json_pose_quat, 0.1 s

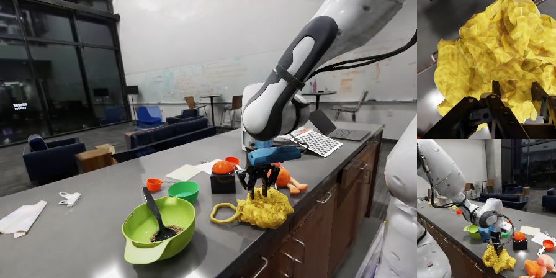R 360 -15 64, 0 -1 -100, 48 88 -1, 40. Camera 10 467 413, 74 -62 -25, -65 -76 -7
{"arm": {"position": [0.360, -0.015, 0.064], "rotation": [0.000, 0.248, 0.969, -0.003], "gripper": 0.040}}

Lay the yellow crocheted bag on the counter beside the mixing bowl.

{"arm": {"position": [0.363, -0.014, 0.061], "rotation": [-0.003, 0.247, 0.969, -0.003]}}
